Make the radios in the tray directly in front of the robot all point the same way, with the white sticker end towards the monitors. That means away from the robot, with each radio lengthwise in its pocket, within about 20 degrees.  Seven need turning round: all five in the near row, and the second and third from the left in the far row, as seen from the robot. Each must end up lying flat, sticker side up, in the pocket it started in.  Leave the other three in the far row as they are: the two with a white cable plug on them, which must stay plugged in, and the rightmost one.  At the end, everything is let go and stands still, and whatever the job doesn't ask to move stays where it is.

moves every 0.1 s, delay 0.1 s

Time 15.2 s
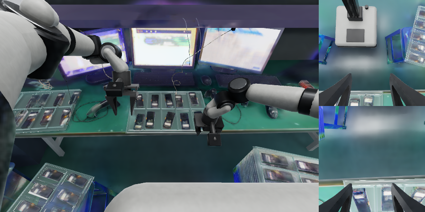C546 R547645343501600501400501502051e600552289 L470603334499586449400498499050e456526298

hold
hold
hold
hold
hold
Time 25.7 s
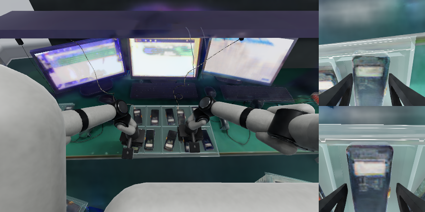C545 R536675358501600501400501497064e575573304 L472672349498600501400498508048e440567296

L500505499
L502504497
L502501498
L502500499
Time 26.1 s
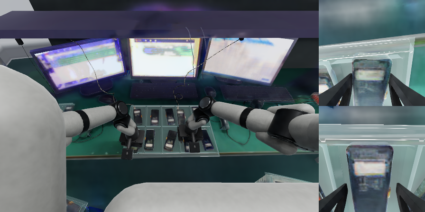C545 R536675358501600501400501497064e575573304 L471674349498600501400498508048e441568296

L502499500
L502499500
L503499500
L502499500
L502499500
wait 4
R500499500500500500460 L500499499500500500460
R500499500500500500460 L500499499500500500460
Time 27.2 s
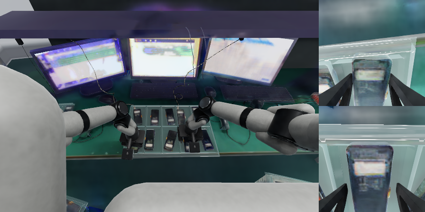C545 R536675358501600501400501497057e575573304 L471674349498600501400498508047e441568296

R500499500500500500460 L500500499500500500460
R500499500500500500460 L500500500500500500460
R500499500500501500460 L500500499500500500460
R500499500500500500460
